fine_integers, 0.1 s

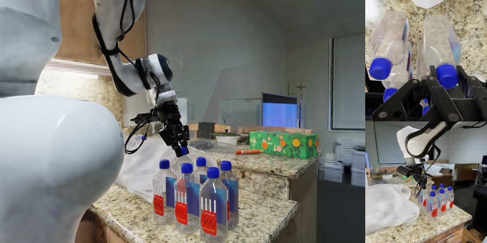R 479 132 72, 1 -37 -93, 100 0 1, 31. Camera -57 -275 209, 80 60 -5, 60 -80 -2
47881,13216,7190,20117,20126,-3676,3118

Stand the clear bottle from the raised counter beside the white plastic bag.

46283,12620,6295,21017,19711,-3688,0
